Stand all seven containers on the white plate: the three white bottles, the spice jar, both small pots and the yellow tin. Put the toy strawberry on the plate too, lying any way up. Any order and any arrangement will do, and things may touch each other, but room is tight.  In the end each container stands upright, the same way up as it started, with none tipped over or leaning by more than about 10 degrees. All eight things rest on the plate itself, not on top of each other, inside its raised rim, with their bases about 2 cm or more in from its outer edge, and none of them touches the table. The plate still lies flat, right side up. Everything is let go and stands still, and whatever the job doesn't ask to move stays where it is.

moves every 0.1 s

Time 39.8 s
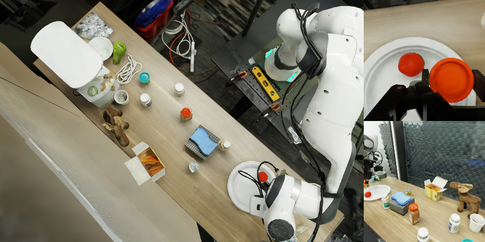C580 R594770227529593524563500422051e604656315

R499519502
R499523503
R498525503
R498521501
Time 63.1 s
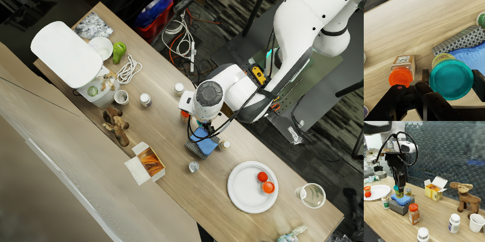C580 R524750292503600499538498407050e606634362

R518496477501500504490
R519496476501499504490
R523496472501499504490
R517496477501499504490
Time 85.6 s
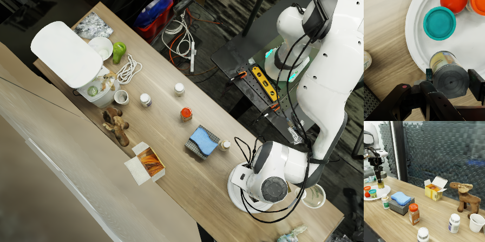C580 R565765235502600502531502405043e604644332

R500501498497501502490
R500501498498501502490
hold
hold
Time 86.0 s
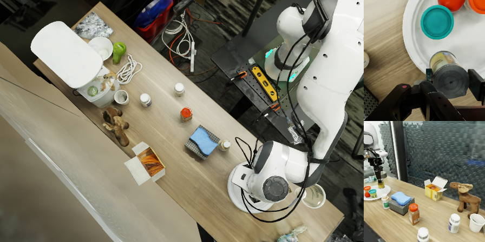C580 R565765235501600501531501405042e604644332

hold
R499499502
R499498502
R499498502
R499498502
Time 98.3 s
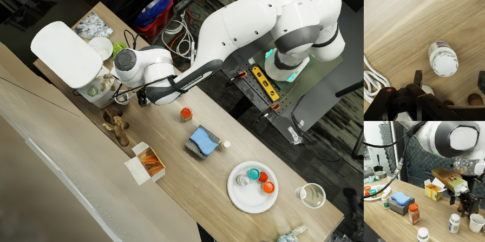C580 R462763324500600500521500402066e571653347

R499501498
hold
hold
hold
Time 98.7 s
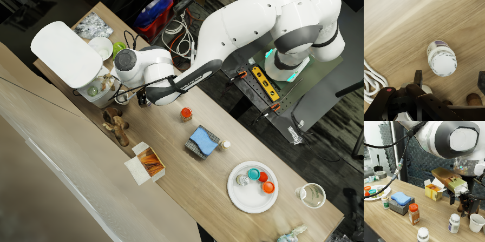C580 R462763323500600500522500402066e571653347

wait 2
R500505501
R500511501
R500519501
R501523500
R501524500
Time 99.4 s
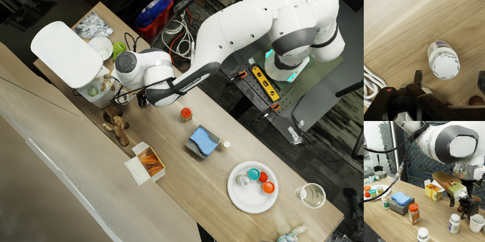C580 R461767323500600500521500402066e569655346

R502519500
R503515501
R503511501
R503509501
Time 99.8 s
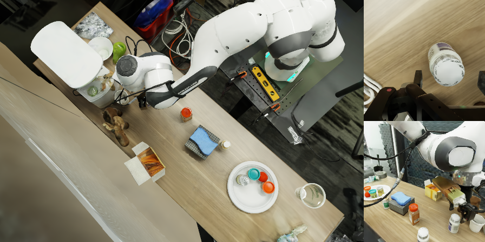C580 R461772323500600500521500402066e567657345

R504509501
R504508501
R504508501
R504508501
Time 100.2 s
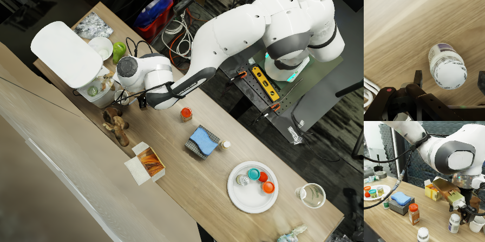C580 R461774323500600500521500402066e567658345

R504506501
R504504501
R505503500
R505501500
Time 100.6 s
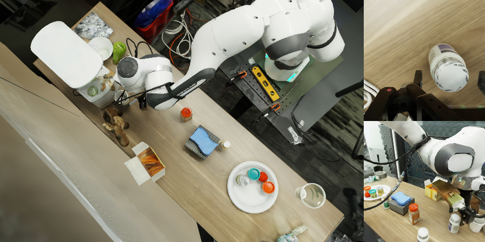C580 R461776323500600500521500402066e566658344

R504501500
R504500501
R503498501
R503497500
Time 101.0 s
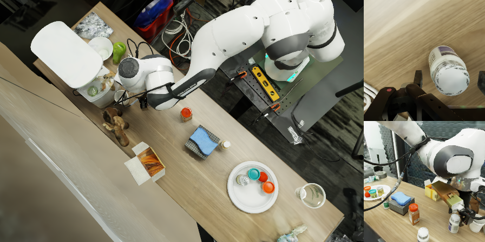C580 R461777323500600500521500402066e566658344

R502497500
R502497500
R502497500
R502498500
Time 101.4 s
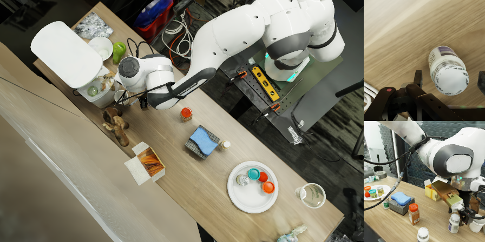C580 R462776323500600500521500402066e567658345

hold
hold
hold
hold
hold
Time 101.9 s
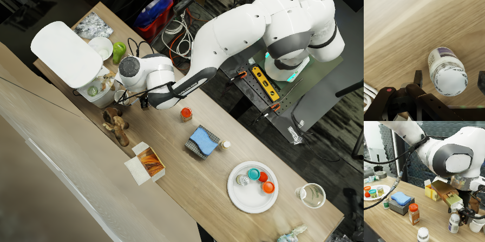C580 R462776323500600500521500402066e567657345

R499500500501500500460
R499500500501500500460
R499500500501500500460
R499500500501500500460
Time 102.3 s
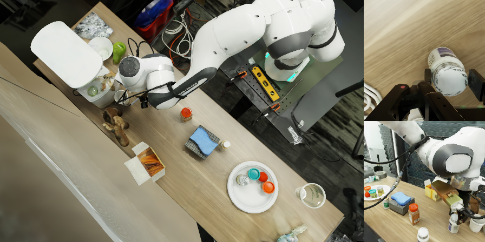C580 R462776323500600500521500402042e567657345

R499500500501500500460
R499501500501500500461
R499501500501500500461
R499500500501500500461
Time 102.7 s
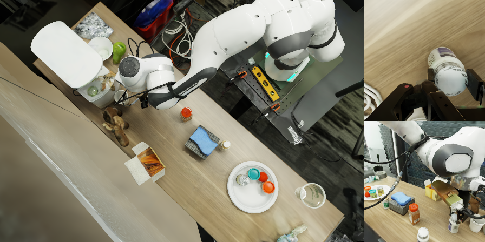C580 R462776323500600500522500402039e567657345

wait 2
R498501502
R498501502
R498501502
R498501502
R498501502
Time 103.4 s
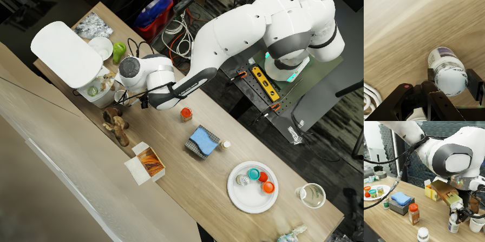C580 R462776323500600500522500402039e567657345

hold
hold
hold
hold
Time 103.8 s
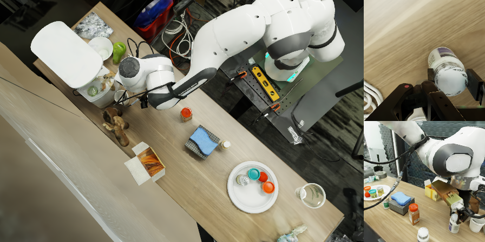C580 R462776323500600500522500402039e567657345

hold
hold
hold
R503488498
R504476497
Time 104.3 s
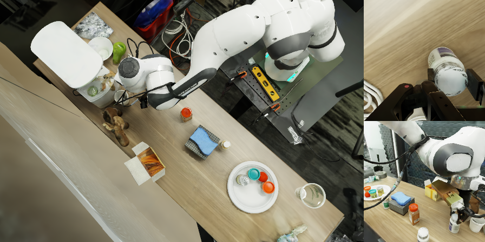C580 R461775323500600501521501402039e567657344

R518464484
R533455471
R543458464498501500490
R549465463
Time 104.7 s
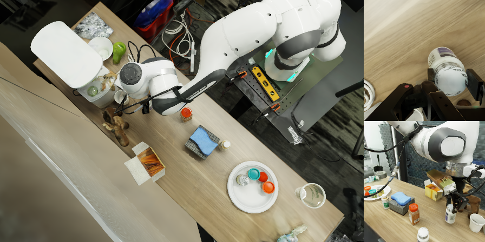C580 R466766314500600501521501402039e572654343

R550473468
R540483482
R539485484
R539485483
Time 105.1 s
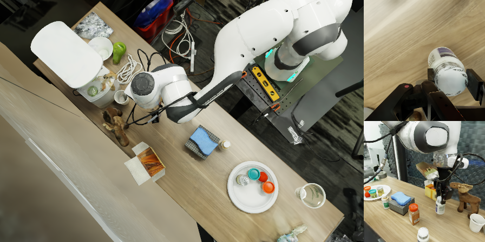C580 R475762305500600501520501402039e579649343

R543483477
R537485481499501500490
R538484479
R540484477
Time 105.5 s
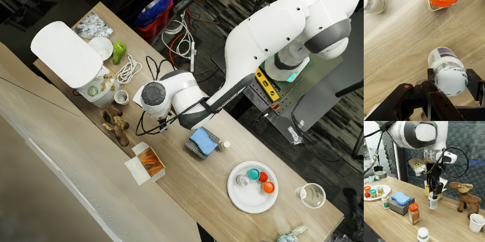C580 R482759299500600502519502402039e583646343

R543483474
R537485481
R538484480
R539483480
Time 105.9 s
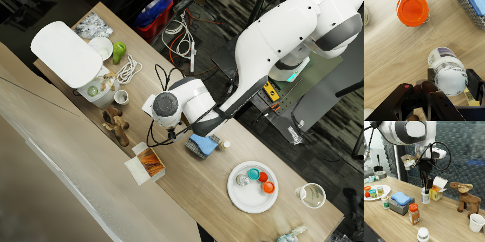C580 R491756290499600502519502402039e588644344

R543482476498501499490
R536485482
R538484481
R539484480
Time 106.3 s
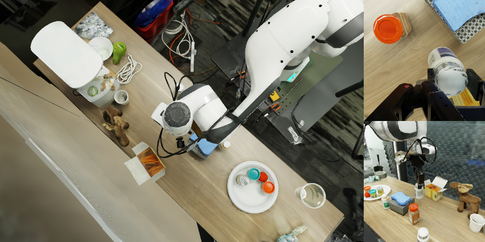C580 R500753282500600501518501402039e591642344

R542483477
R535485483
R536485482
R537484481
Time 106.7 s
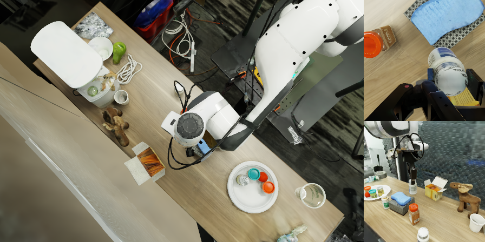C580 R508751274500600501518501402039e594641344

R541483477499500499490
R535485483
R536485482
R536484481499500500490
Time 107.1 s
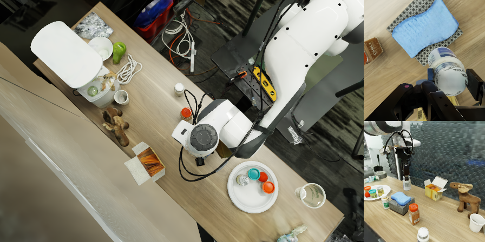C580 R517748266500600501517501401039e597640344

R539483477
R532485483
R533484482499500500490
R533483480
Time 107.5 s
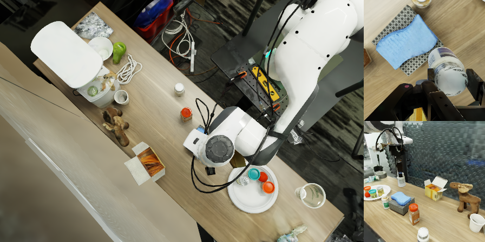C580 R525745258499600501516501401039e600640344

R537482476
R530484482
R531484480499500499490
R532483479
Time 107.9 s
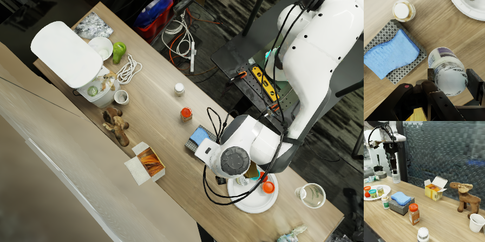C580 R534743251499600500516500401039e602640343

R535482475
R529484480
R530487478500500499490
R531490476
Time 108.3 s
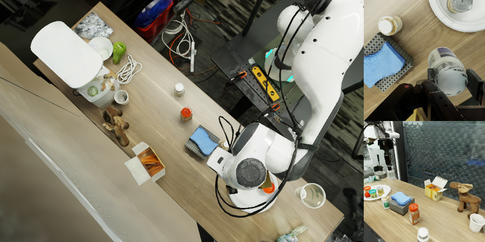C580 R542739243500600500515500401039e603640341

R534492472
R527495477
R527501476500500500490
R527507474
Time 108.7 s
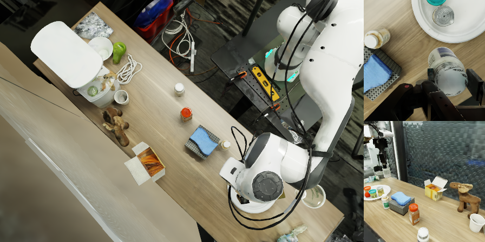C580 R551739236500600500515500401039e604640339

R531510470
R524508476
R523514475500500500490
R521518475
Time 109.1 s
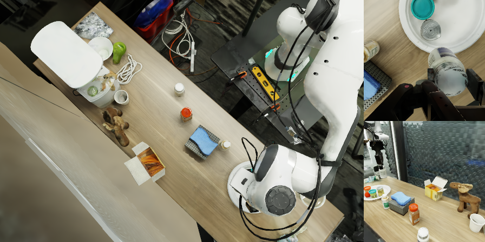C580 R559743230500600502514502401039e605642334

R521521475
R519520476
R514519480
R510517484497500500490
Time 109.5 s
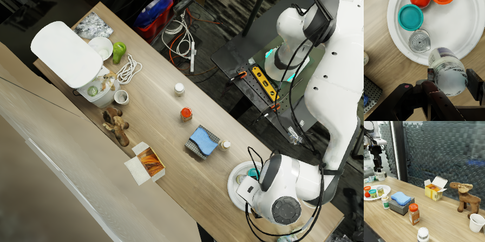C580 R564750224500600503513503401039e605645329

R506515487497500500490
R505512490
R506509491
R506506491
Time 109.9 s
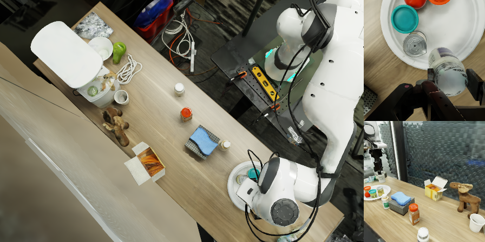C580 R565754223500600503513503401039e604647327

R506505492
R505506493
R504507494
R503506495
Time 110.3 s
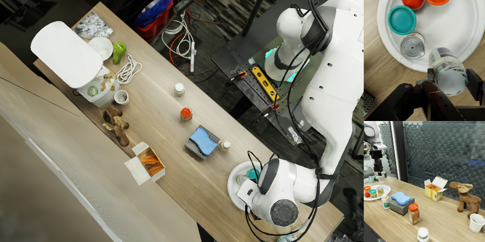C580 R565756222500600503513503401039e604648326

R504504496
R504501496
R504499496
R504498496
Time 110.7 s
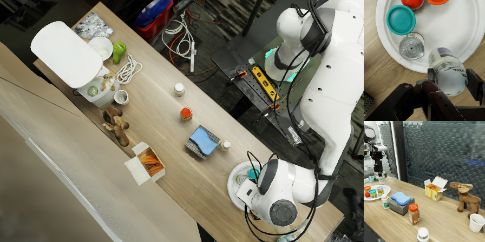C580 R565758222500600502513502401039e604648325

R504498496
R504498498
R503499500
R502499502
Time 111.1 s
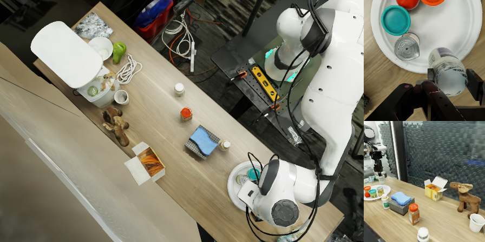C580 R566758220500600501514501401039e604648325

R501499503
R501498504
R501497503
R501497503
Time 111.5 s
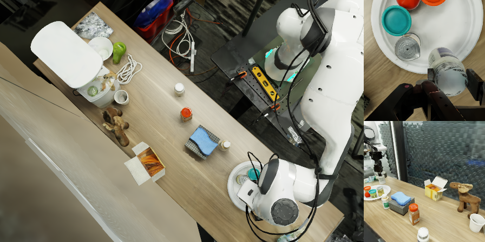C580 R566758221500600500514500401039e604648325

R501497502
R501498501
hold
hold
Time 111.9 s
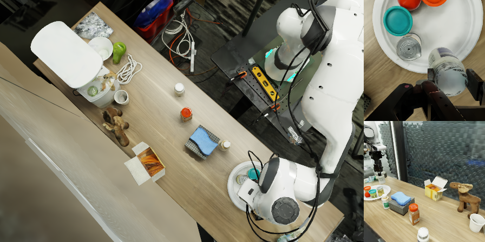C580 R566757221500600500513500401039e604647326

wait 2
R500509498
R500516498499500500490
R499527499
R499533500
R499535500
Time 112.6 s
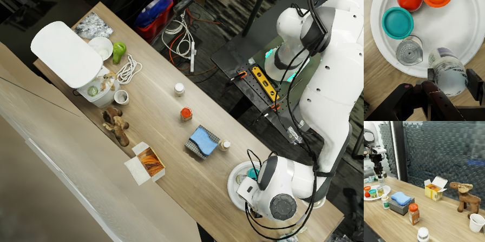C580 R566763222500600499513499401039e604648325

R499528498
R499523498
R498519498
R498517498
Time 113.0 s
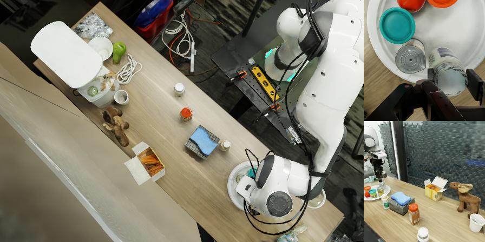C580 R567769223500600500513500401039e603649324

R498516498
R498514498
R499513498
R499513498
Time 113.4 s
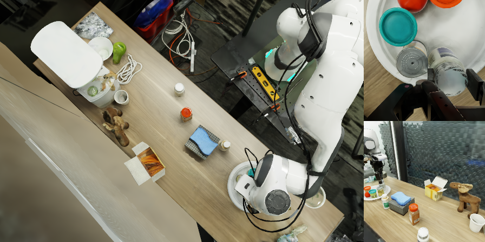C580 R567772224500600499513499401039e603650323

R499512498
R499510498
R499508499501500500490
R499507498
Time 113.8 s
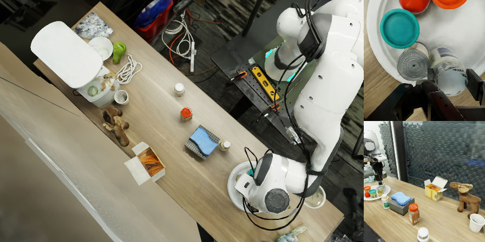C580 R567773225500600500513500401039e603650323

R498506497
R498505497
R498505497
R498505497
R498505497
R498504496
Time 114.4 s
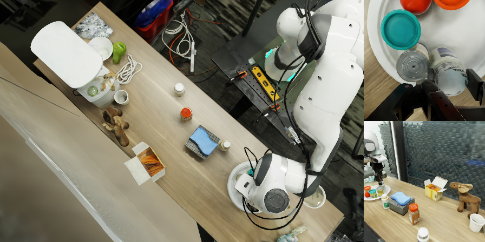C580 R567775225500600500513500401039e603650322

R498502496
R498500496
R498499497
R499499498
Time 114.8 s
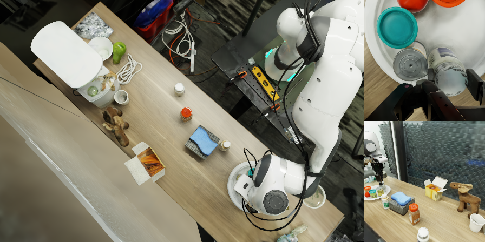C580 R566775224500600500513500401039e602651321

hold
hold
hold
hold
hold
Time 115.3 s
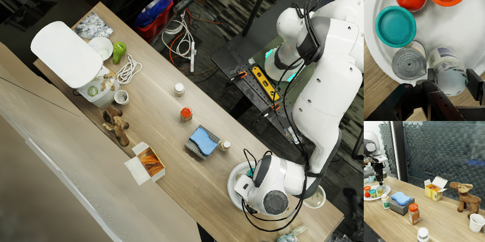C580 R566775224500600500513500401039e603651321

hold
hold
hold
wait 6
R501500502500500500524
